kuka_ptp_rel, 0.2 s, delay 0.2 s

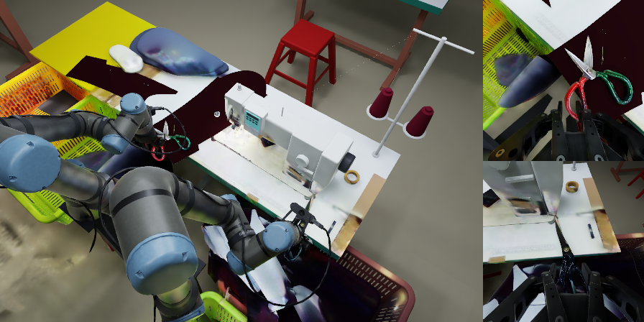R joints -119 -94 -147 -3 102 -22, 337 -476 58, 50 -3 -86, -7 -100 0, 57. L joints -75 -72 -152 -40 94 -28, 300 168 38, 10 9 -99, 69 -72 0, 31. Camera -122 -581 1189, 43 32 -85, 59 -80 0

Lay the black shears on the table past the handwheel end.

R: PTP_REL {A1 0.51, A2 -3.49, A3 0.32, A4 3.28, A5 -0.23, A6 0.47}
R: GRIP(56.5)
L: GRIP(30.7)
